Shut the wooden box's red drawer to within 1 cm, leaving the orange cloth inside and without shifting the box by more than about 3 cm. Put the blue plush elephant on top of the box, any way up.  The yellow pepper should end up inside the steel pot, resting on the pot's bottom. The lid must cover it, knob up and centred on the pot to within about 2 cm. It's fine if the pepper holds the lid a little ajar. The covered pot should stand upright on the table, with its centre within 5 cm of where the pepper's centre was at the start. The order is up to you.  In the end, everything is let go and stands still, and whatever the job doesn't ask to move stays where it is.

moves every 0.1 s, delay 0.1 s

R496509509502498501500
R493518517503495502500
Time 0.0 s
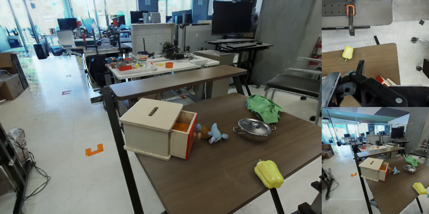C527 R542490310493596473408483465089e621389241

R489536532509487505500
R487552544513480507500
R486566552519473510500
R486573555523467511500
R487575556525464512500
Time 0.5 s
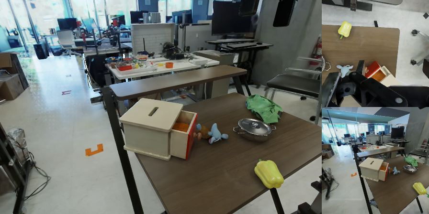C527 R537504323488598485418481445089e616391249

R488574555527462513500
R489569554525464512500
R488565551522468511500
R489552541516476509500
R489540534512483507500
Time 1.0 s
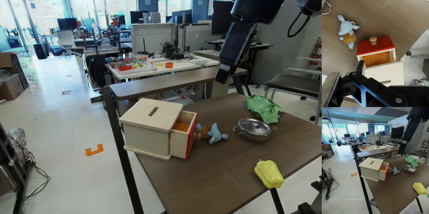C527 R533531342475597507452494412089e608399265

R491526525508489505500
R491516519506492505500
R492507513504495504500
R494502509503497503500
R495499508502498502500
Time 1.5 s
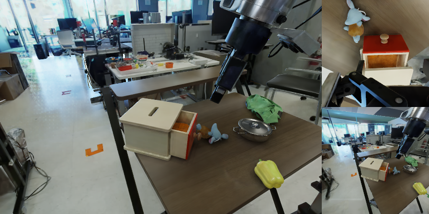C527 R532541348470595511464499407089e606405275

R496497506
R496497506
R497498505
R498499505
R498500504
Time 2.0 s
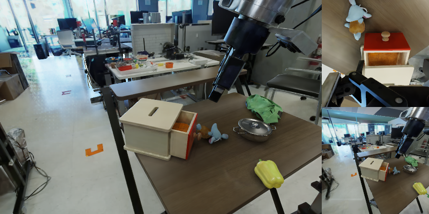C527 R531540349469594511465500406089e606405275

R499501502
hold
hold
hold
hold
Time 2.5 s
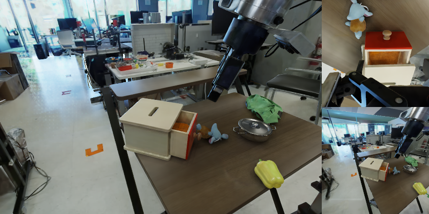C527 R530541350468594512466500406089e606406276

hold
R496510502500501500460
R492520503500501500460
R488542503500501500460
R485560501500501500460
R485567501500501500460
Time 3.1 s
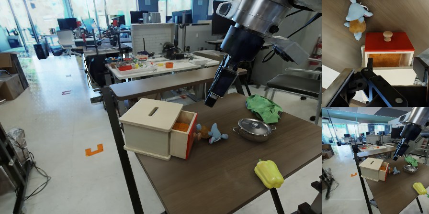C527 R529546350468594512465500406060e605409279

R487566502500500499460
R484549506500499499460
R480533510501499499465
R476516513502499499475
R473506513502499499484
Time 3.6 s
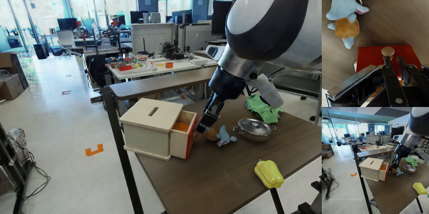C527 R524566350467594511464498407011e598423289

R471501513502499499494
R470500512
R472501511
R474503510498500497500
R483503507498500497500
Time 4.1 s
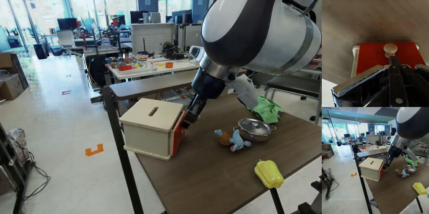C527 R514566354465593513465500406000e592427289

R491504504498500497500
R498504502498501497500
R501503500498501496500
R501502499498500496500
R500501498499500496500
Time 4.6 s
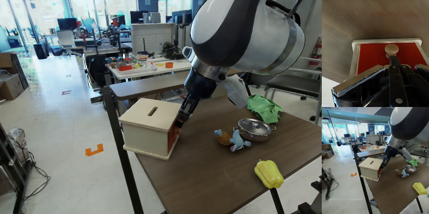C527 R511567356466593513465500406000e590430289

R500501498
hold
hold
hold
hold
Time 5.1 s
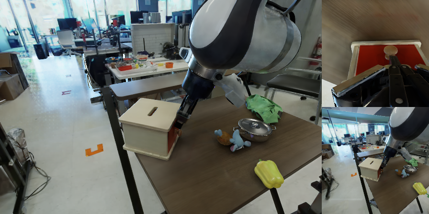C527 R510567356468594512465500406000e588430288

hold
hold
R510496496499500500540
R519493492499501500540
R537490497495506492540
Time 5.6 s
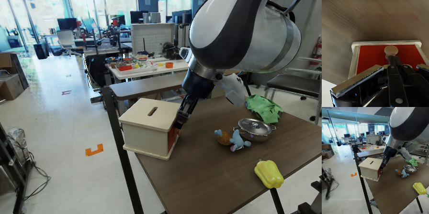C527 R511567356469594512464500407008e588429288

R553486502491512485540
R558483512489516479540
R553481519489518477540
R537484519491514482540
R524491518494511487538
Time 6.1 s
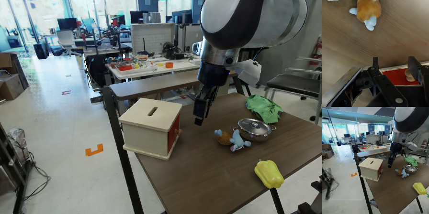C527 R529564360491599504450499413055e587425284

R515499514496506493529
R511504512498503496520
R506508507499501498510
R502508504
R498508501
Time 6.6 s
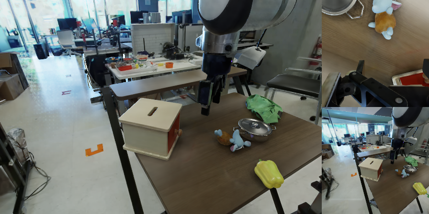C527 R536560365500600500443500418089e586426283

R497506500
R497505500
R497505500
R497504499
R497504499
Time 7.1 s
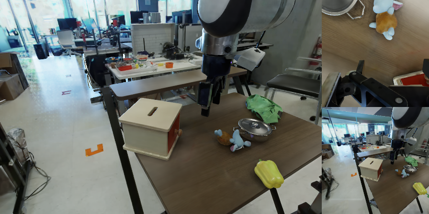C527 R536561366501600500443501418089e586426283

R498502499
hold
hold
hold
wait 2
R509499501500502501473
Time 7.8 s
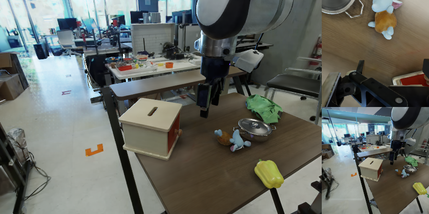C527 R536562365501600500444500417089e586427284

R518499501500504501473
R537499503500510501477
R552498502500516501487
R567496502500523501500
R574493501501528502500
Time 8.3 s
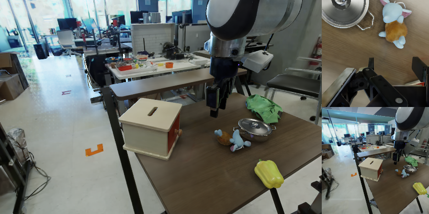C527 R545564368502600499436500423062e589427286

R570491499502527502500
R564490497502525502500
R548491494502519502500
R534492493502514502500
R523493493502510502500
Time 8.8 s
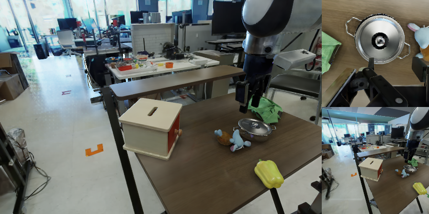C527 R571563372502600498416500445062e596422287

R517493494503507502500
R511494494503505502500
R507494494503504502500
R504494494502503502500
R503494495502503502500
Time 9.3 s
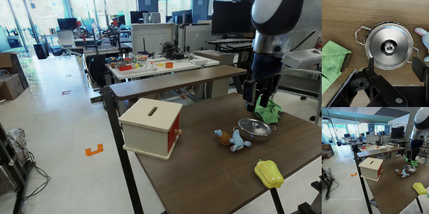C527 R575563371502600498414501449062e598420287

R503494495502502502500
R503495495502502502500
R503495495502502502500
R502496496
R501498497
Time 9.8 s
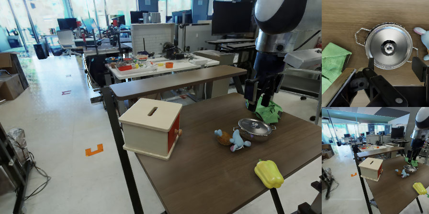C527 R575562371500600499413500452062e598419286

hold
hold
hold
R499501502
R500501502
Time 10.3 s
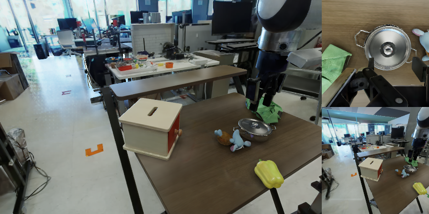C527 R575561369500600500413499452062e598418285

R500501502
R500502502
R500502502
R500502502
R500502502
R500502502
R499502502
R499502502
R499501502
R499501502
R499501502
R499501502
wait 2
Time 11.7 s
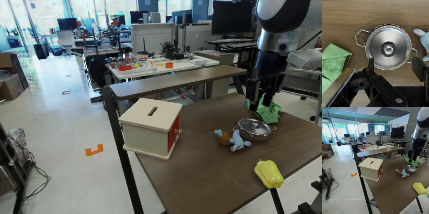C527 R575561370500600500413500451062e598418285

hold
hold
hold
hold
R499508501500500500488
R497518503500500500488
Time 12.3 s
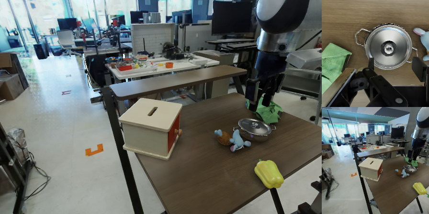C527 R575562370500600500413500451059e598420286

R497529503500500500491
R497537503
R497535502
R498529502
R499521501
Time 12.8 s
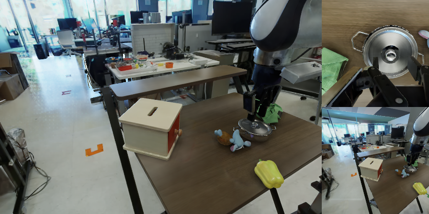C527 R575571370501600499413500451050e596424289

R499516499
R499509499
R498504500
R498501500
R497500501
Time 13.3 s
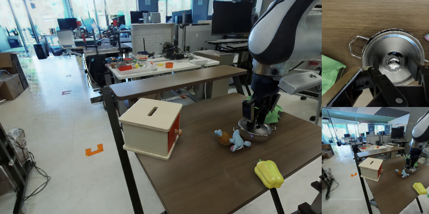C527 R576577369501600500413501451050e595428291

R497500500
R498500500
hold
hold
hold
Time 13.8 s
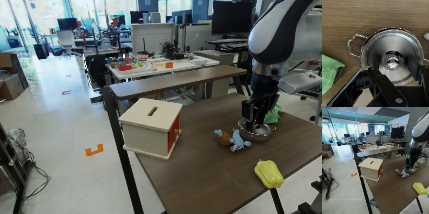C527 R575577370500600500413500451050e595428291

hold
hold
hold
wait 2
R500499500500500500460
R500499500500500500460
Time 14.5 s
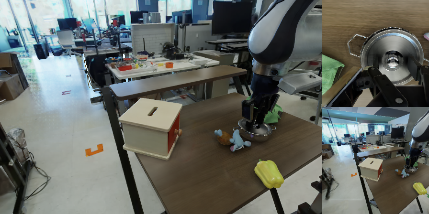C527 R575577370500600500413500451048e596428291

R500499500500500500460
R500500499500500500464
R501501498500500500474
R501501498500500500482
R501501498500500500482
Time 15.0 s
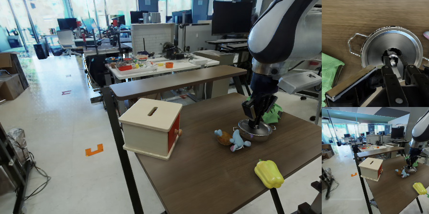C527 R575576370500600500413500451018e596428291

R501501498500500500482
R501501498
R501501498
R501501498
R501501498
R503493496
R504485494
R502471493
R500457493
R480456482500502499490
R463460469499503499490
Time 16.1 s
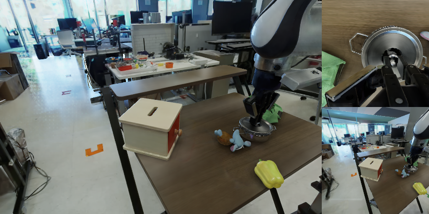C527 R574572370498600501413499451018e596425289

R444473452498510498490
R434485443498517497490
R432492440498523497490
R433495441498527497490
R435497446499527498490
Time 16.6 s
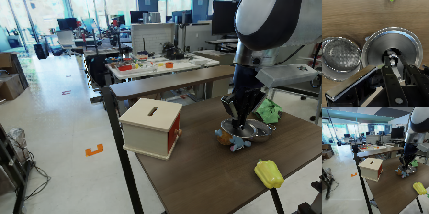C527 R551566353498600500407498464018e588419279

R436499450500527498490
R449516462500522498490
R462534472500517498490
R480543490501512498490
R490546503502508498490
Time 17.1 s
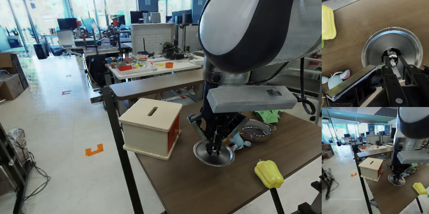C527 R530571333499600499401499488018e577421269

R496538509502505499490
R496529508501504500490
R493516507500503500490
R491506507
R490501507
